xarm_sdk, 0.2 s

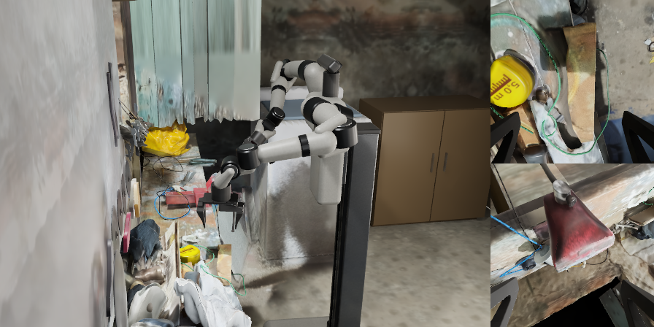R 321 -26 153, 65 41 -64, -4 86 50, 89. L 426 436 121, 2 -4 -100, -99 13 -3, 89. Camera 500 1795 814, -10 -93 -34, -99 11 0
right.set_servo_cartesian([321.4, -26.3, 153.2, 141.8, 35.3, 158.2])
right.set_gripper_position(838)
left.set_servo_cartesian([426.1, 435.9, 121.3, -178.3, -1.9, -97.7])
left.set_gripper_position(844)

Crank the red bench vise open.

right.set_servo_cartesian([321.3, -26.3, 152.9, 141.9, 35.4, 158.3])
left.set_servo_cartesian([416.4, 447.9, 114.7, -180.0, -0.7, -96.1])
